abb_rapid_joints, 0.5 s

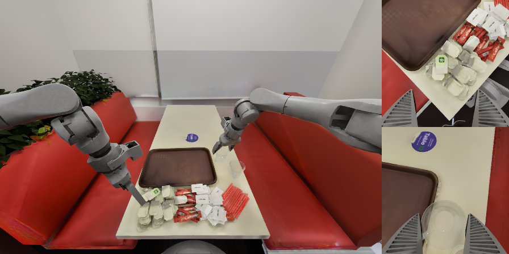R joints 9 -41 -87 -79 120 -54 -41, 521 -156 112, 38 10 -92, 26 -97 0, 93. L joints 2 84 67 -134 -111 79 22, 234 243 142, 15 -15 -98, -71 -70 0, 119. Base. Camera -115 25 637, 87 0 -50, 0 -100 1
T_ROB_R: MoveAbsJ [9.4,-41.3,-86.6,-78.6,119.6,-54.1,-40.5], vmax, fine, tool0;
T_ROB_R: g_MoveTo 93.0;
T_ROB_L: MoveAbsJ [1.9,84.1,67.3,-133.8,-111.1,79.3,22.3], vmax, fine, tool0;
T_ROB_L: g_MoveTo 119.2;
Set_base [0.0,0.0,0.0];

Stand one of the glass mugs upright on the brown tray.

T_ROB_R: MoveAbsJ [8.7,-41.3,-85.4,-78.8,119.7,-54.7,-41.3], vmax, fine, tool0;
T_ROB_R: g_MoveTo 87.4;
Set_base [-0.3,0.0,0.0];
